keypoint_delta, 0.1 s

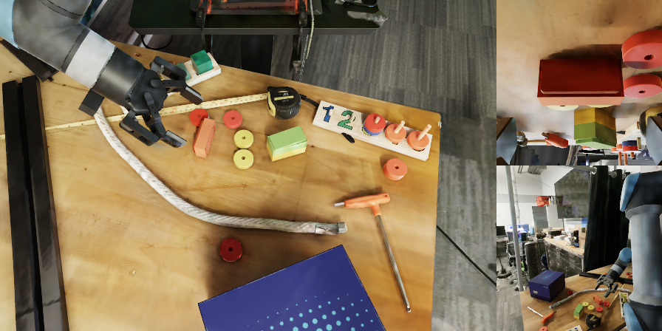R -101 496 339, 76 62 -20, 25 0 97, 84. Camera 559, 0 89 45, 100 0 0

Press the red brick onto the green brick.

R513531497499500496502500504
